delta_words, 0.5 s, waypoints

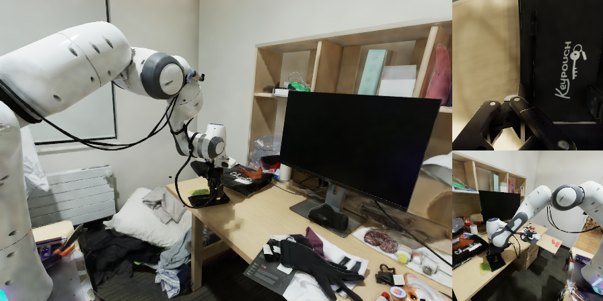R -26 490 932, 1 100 0, -38 1 92, 65. Camera 504, 1 27 96, 100 -6 0

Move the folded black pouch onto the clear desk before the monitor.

R right 12 up 32 near 37 tipleft 1 close 40
